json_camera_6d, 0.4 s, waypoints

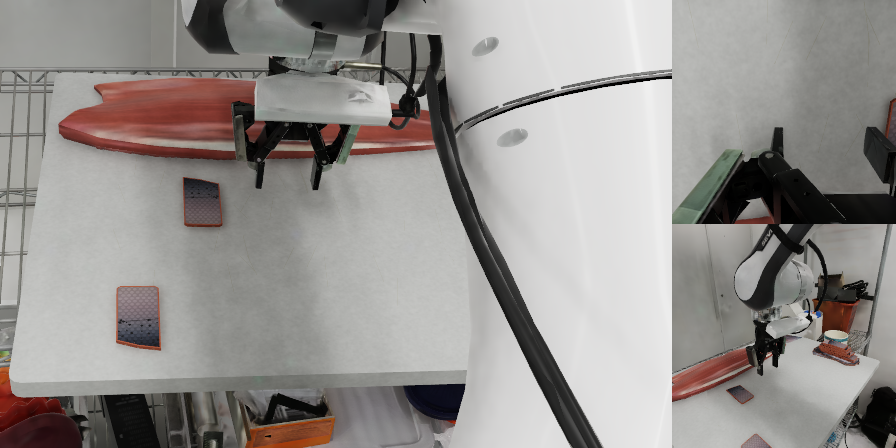R -57 -51 1067, -15 75 64, -98 -2 -21, 61. Camera 744, 13 -75 -64
{"arm": {"position": [-0.057, -0.051, 1.067], "rotation": [0.144, 0.658, -0.739, -0.978, -0.020, -0.209], "gripper": 0.061}}

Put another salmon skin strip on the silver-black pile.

{"arm": {"position": [-0.141, -0.053, 1.082], "rotation": [0.137, 0.658, -0.741, -0.983, -0.001, -0.183], "gripper": 0.061}}
